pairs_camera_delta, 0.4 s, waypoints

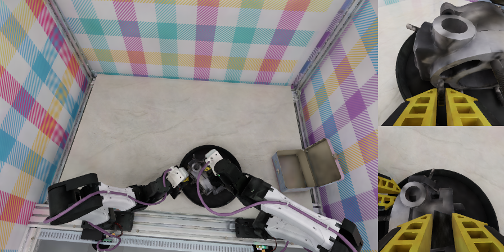R 87 160 884, -40 -20 90, 78 -59 22, 21. L -17 211 947, 69 -26 68, 62 69 -37, 8. Camera 1000, 1 -48 -88

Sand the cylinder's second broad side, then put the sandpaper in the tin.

R: position x=-7 y=+20 z=+4 rotation rx=-5.5 ry=-1.0 rz=+5.1 grip=-5 | L: position x=+0 y=+0 z=+0 grip=-5
